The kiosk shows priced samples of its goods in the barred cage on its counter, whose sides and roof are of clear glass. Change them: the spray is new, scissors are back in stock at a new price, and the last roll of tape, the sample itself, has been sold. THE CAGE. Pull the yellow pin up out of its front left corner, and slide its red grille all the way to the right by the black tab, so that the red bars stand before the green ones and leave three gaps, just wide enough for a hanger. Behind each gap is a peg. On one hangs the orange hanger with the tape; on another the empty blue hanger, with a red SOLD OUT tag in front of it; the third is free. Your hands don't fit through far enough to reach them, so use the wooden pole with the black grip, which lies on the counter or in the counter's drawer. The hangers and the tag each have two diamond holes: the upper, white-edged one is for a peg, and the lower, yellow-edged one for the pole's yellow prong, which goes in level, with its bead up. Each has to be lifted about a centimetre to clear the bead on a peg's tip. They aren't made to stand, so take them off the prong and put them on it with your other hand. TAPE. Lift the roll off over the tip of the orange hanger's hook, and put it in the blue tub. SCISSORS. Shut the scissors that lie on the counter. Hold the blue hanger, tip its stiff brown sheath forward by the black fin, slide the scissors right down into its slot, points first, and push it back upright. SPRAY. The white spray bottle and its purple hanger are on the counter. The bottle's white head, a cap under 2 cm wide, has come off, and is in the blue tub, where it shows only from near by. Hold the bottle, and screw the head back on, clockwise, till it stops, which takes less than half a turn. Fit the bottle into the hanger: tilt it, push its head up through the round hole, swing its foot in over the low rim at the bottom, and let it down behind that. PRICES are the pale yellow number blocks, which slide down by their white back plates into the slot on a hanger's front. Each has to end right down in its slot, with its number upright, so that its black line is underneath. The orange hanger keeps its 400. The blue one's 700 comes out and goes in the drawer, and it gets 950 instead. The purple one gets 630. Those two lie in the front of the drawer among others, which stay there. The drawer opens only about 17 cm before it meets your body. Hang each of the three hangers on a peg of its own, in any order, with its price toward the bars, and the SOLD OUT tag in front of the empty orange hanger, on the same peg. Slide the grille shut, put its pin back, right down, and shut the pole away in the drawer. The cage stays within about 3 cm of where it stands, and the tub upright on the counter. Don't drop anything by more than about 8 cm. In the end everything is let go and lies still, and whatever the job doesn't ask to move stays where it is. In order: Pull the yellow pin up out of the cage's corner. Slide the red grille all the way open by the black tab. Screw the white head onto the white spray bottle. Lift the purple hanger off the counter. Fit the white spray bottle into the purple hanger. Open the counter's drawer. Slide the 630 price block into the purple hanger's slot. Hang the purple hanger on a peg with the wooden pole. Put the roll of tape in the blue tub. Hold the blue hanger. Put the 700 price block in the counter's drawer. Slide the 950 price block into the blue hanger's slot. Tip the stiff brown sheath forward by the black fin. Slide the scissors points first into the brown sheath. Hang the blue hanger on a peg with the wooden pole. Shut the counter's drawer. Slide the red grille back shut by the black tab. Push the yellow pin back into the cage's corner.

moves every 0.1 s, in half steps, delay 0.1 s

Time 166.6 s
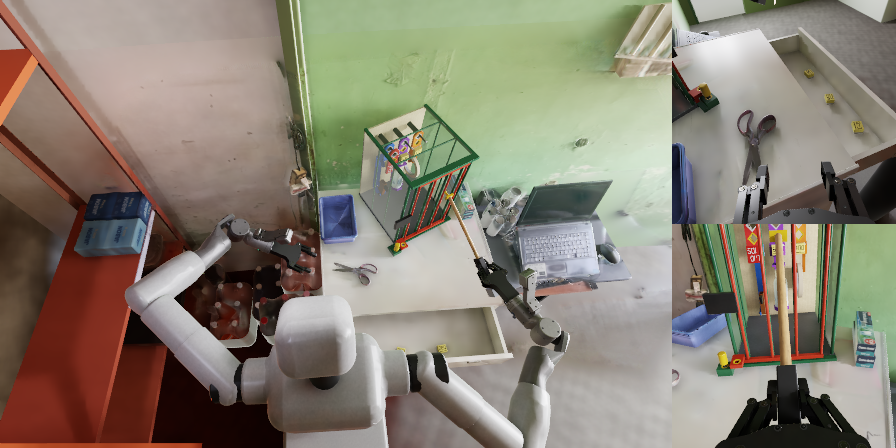C559 R612764374453509588588502547018e603751247 L478772376588542477474500403051e382713327

hold
hold
hold
hold
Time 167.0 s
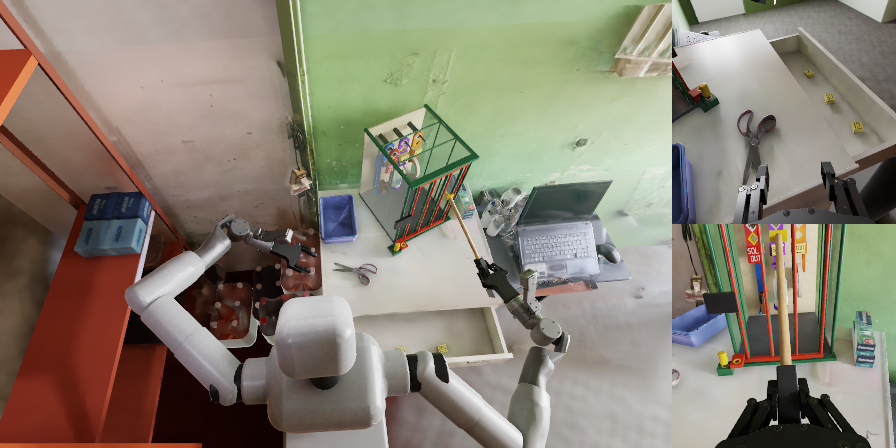C559 R611764374453509588588502547018e603751247 L478772376588542477474500403051e382713327

hold
R515506512e505508515
R544512542502502499490e519526549
R567510566506506498490e526536576
